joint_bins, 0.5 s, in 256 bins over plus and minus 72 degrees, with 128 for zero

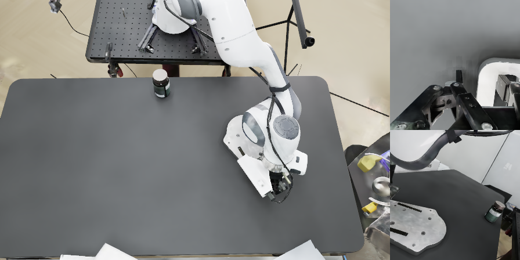R joints 21 62 7 -75 -12 145 -85, 693 337 21, 16 5 -99, -87 -46 -16, 45. Camera 1031 79 1109, -45 0 -89, 0 100 0

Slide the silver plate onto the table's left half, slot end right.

124 131 126 134 132 125 136 130
